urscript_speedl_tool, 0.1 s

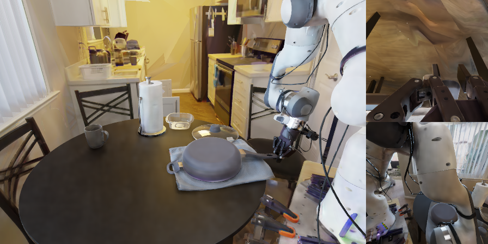R 436 572 870, -30 95 -5, 17 0 -99, 29. Camera 568, -1 39 92, 100 2 0

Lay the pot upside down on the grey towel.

speedl(in_tool([0.001, -0.004, -0.001, 0.00, 0.00, 0.00]), a=5)
rq_move(255)
